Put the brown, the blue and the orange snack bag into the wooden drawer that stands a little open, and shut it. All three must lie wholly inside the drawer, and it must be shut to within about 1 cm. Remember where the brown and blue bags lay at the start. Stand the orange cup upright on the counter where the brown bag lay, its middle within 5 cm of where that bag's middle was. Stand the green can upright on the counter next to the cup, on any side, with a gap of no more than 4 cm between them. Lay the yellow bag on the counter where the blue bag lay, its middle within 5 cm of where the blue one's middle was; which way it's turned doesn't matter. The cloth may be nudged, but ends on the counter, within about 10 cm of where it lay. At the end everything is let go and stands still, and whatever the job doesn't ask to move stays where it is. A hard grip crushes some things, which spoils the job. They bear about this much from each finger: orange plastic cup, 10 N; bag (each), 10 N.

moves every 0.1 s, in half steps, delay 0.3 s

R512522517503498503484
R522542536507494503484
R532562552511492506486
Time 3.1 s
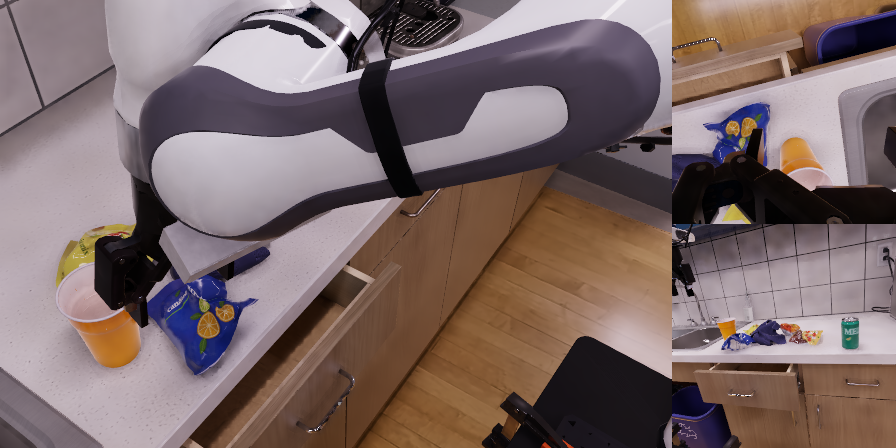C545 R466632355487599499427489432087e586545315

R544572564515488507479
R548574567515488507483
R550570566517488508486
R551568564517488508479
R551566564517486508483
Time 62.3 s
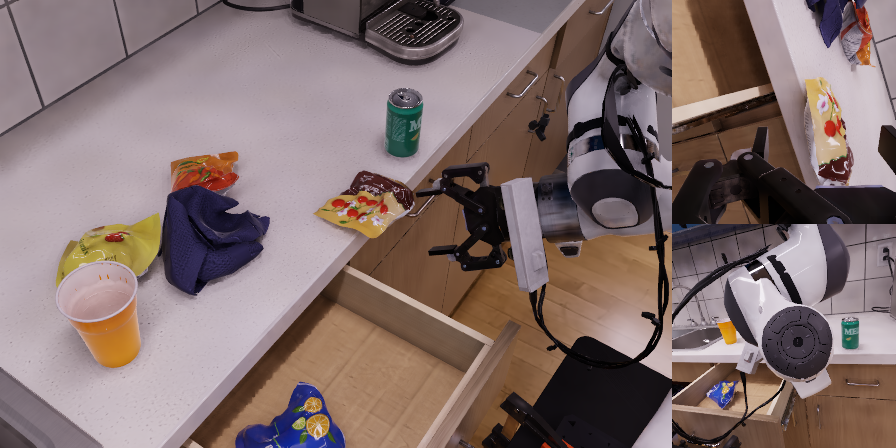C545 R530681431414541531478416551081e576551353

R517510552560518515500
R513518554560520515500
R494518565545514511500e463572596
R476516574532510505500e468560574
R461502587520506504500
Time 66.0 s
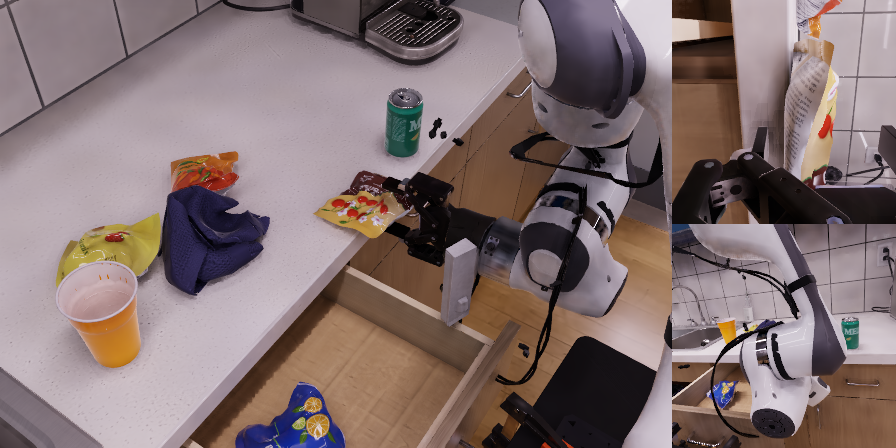C545 R517686447418507557494400504081e562567374

hold
R500498500500500500460
R500498500500500500460
R500498500500500500460
R500498500500500500469
R500498500500500500478
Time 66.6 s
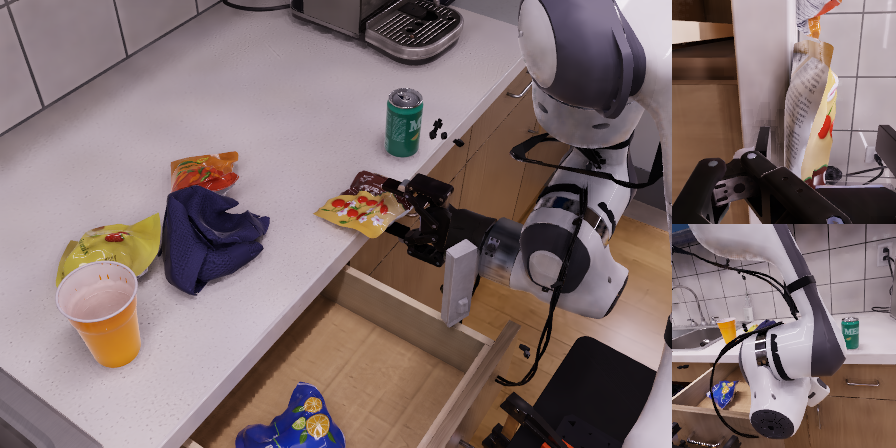C545 R517686447418507557494400504073e562567374

R500498500500500500488
hold
hold
hold
hold
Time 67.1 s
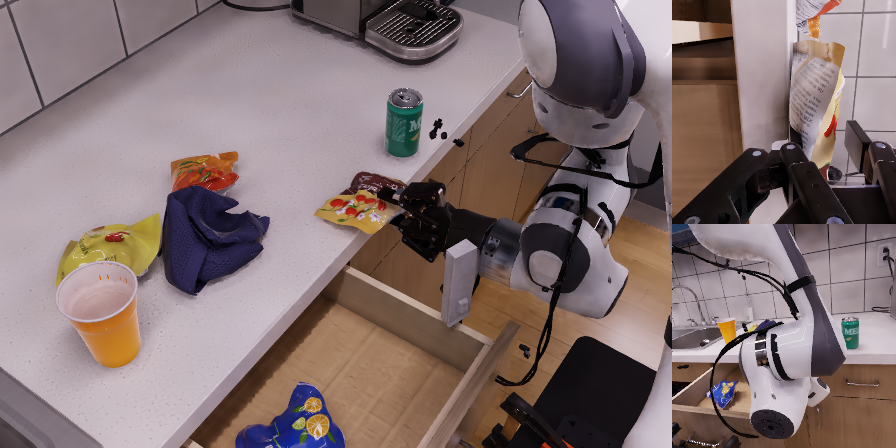C545 R517686447418507557494400504037e562567373

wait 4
R500490500
R500480500
R504460498
R508448496
R508456493
R505470491
R500486490
R498500490
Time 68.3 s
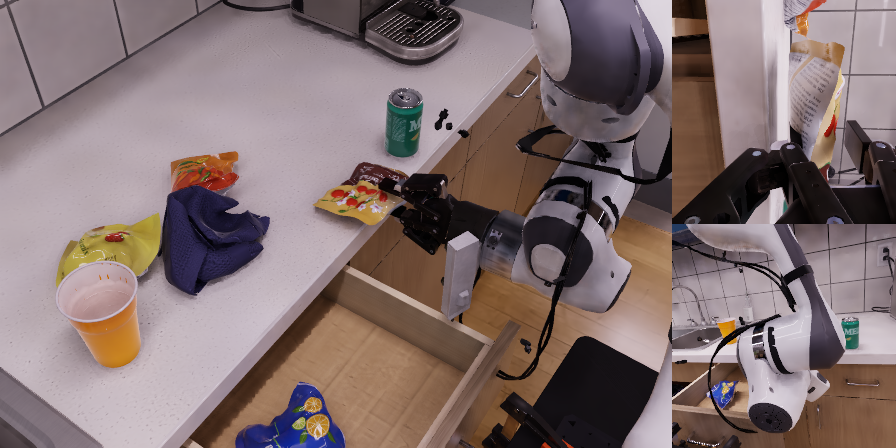C545 R518681448418506558495400503037e564564371

R497506495
R497506497
R497504500
hold
R497500503
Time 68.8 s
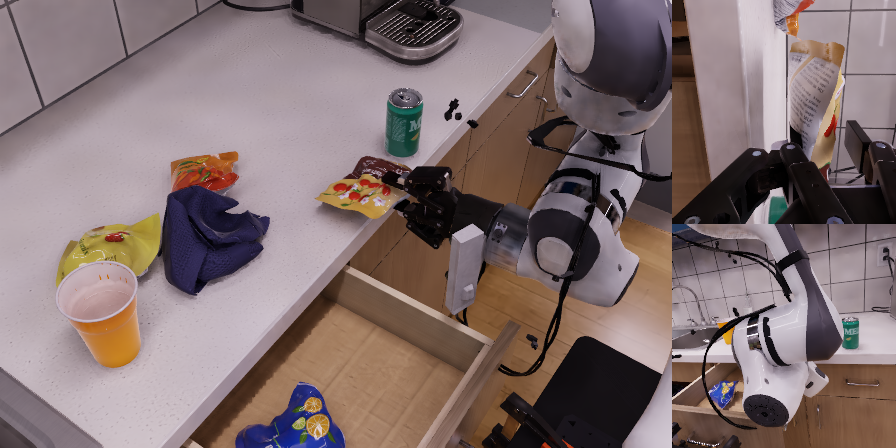C545 R518678446418506557495400504037e566561367

R499500504
R499498504
R499498504
hold
hold
hold
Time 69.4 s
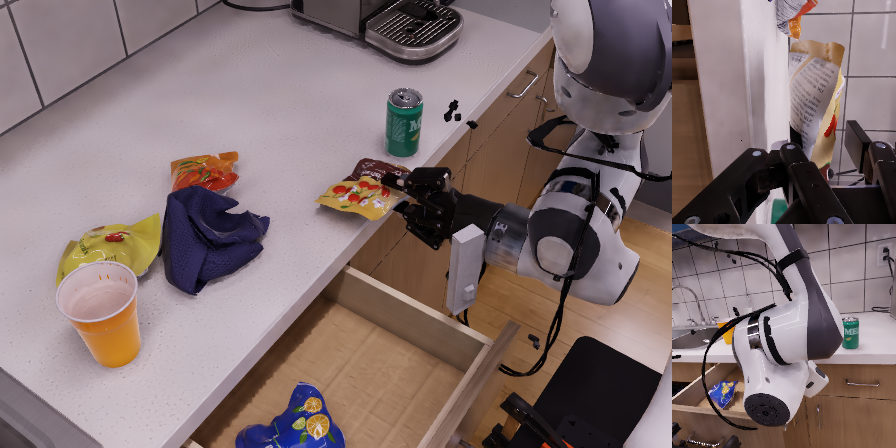C545 R518678446418507557494400504037e566561367

hold
R516498474501492493500
R532494448500482487500
R539490439500480484500
R549482427501478483500
R550476417504476483500
R544476420504476485500
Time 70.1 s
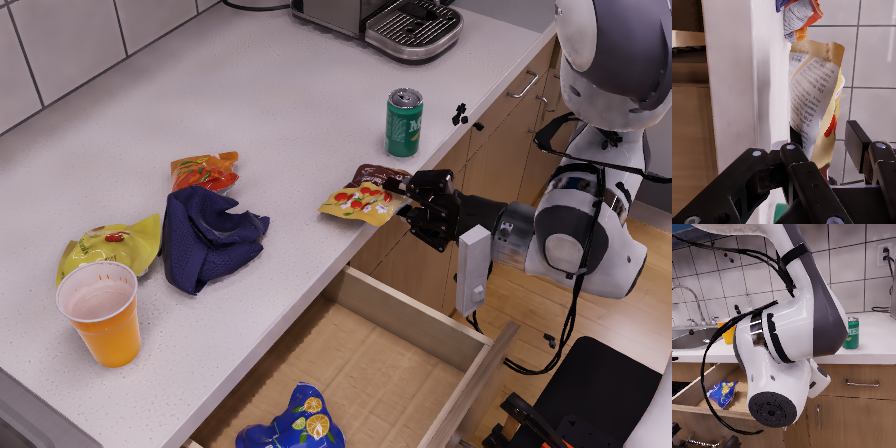C545 R520679443415511551490401504037e567560366

R539480413504474483500
R531486407505470481500
R521488427505478484500
R509492432505474484500
R500498433505470481500
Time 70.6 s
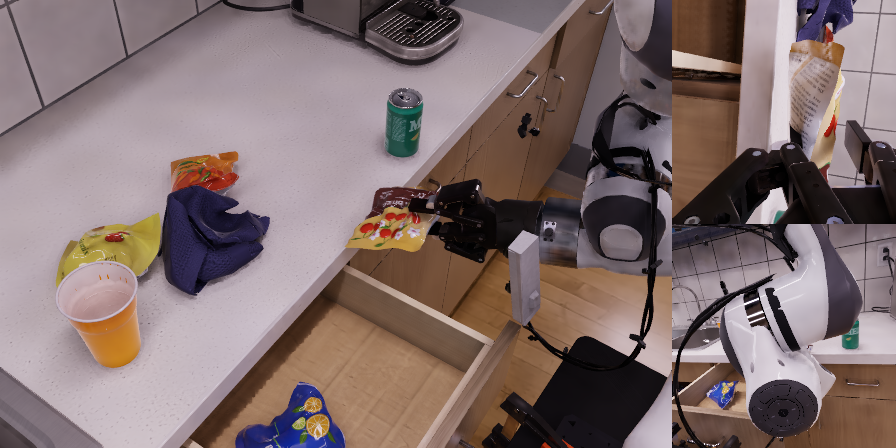C545 R528678430409523535476403502037e575554358

R492506427506462477500
R484510425505460475500
R474514425503458474500
R466518424501458473500
R463522421501456473500
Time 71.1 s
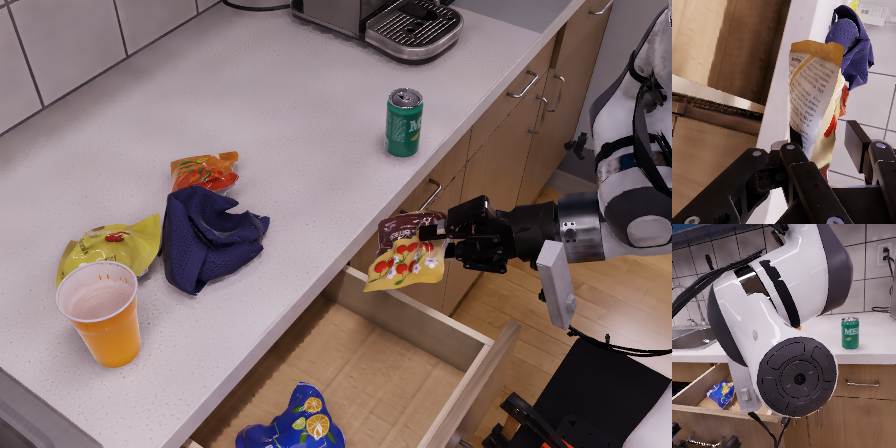C545 R530679418408536517463407494037e580550351

R462522420501456473500
R462524420500456472500
R463524421500456472500
R463524421500456472500
R466524421500456472500
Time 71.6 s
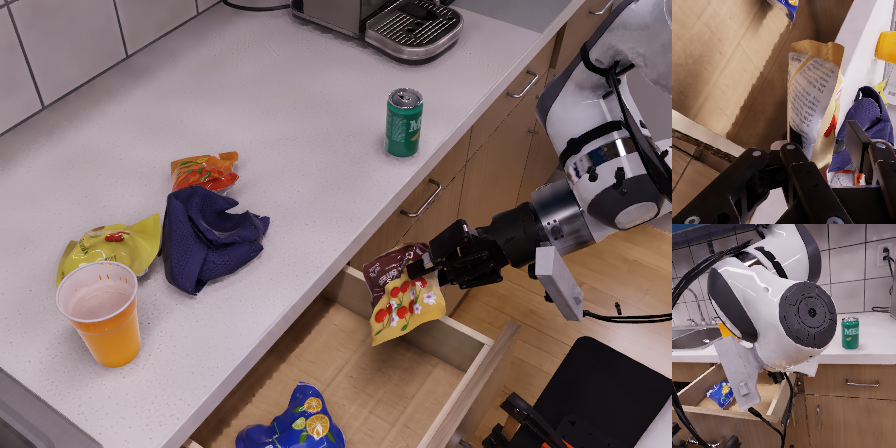C545 R526683405416553493449416480037e580548346

R468526422500456472500
R468526422497456472500
R471528428497456472500
R474528433497456472500
R479550447496470479500
